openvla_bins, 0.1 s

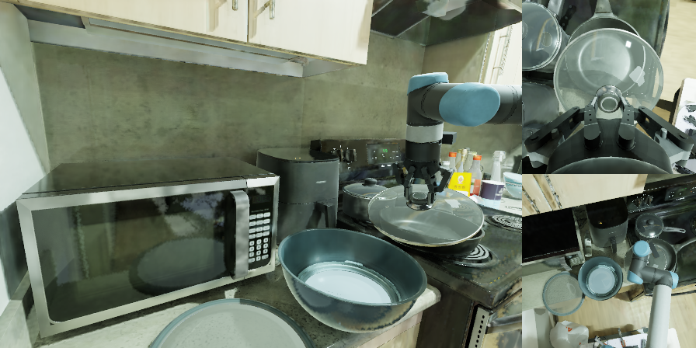R 420 58 671, 15 93 34, 61 18 -77, 43. Camera 407, 3 -98 -21

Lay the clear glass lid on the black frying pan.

146 130 143 117 124 141 8
